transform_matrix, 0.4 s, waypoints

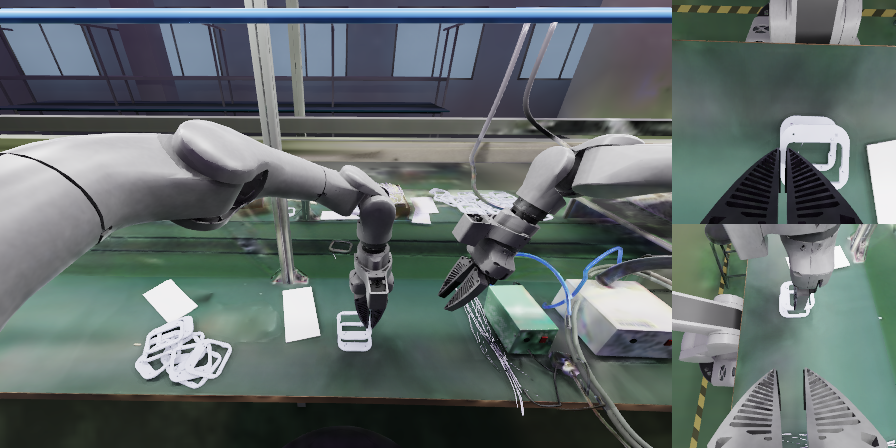R 336 -238 161, 0 41 -91, 100 0 0, 32. L 362 -66 50, -1 -3 -100, -1 100 -3, 6. Base. Camera -117 24 627, 86 0 -51, 0 -100 0
right matrix: -0.001 1.000 -0.005 0.336 0.913 0.003 0.407 -0.238 0.407 -0.004 -0.913 0.161; gripper: 0.032
left matrix: -1.000 -0.013 -0.006 0.362 -0.013 1.000 -0.026 -0.066 0.006 -0.026 -1.000 0.050; gripper: 0.006
base: 0.000 0.000 0.000

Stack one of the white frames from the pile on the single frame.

right matrix: -0.001 1.000 -0.006 0.336 0.914 0.003 0.406 -0.238 0.406 -0.005 -0.914 0.161; gripper: 0.033
left matrix: -1.000 0.007 -0.013 0.362 0.008 1.000 -0.030 -0.068 0.013 -0.030 -0.999 0.050; gripper: 0.000
